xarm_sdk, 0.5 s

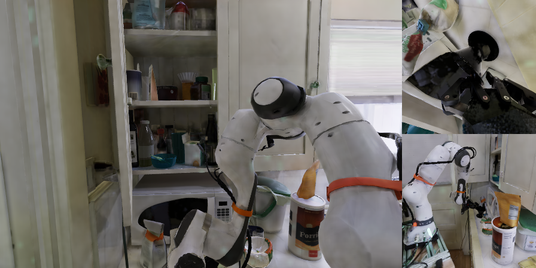R 553 140 76, 81 -27 -51, -12 79 -60, 41. Camera -80 413 598, 85 -51 -10, -52 -86 -1
arm.set_servo_cartesian([552.5, 140.0, 75.6, -130.3, 37.6, -135.9])
arm.set_gripper_position(398)

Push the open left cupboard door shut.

arm.set_servo_cartesian([460.2, 191.9, 127.3, -128.4, 36.3, -134.2])
arm.set_gripper_position(389)
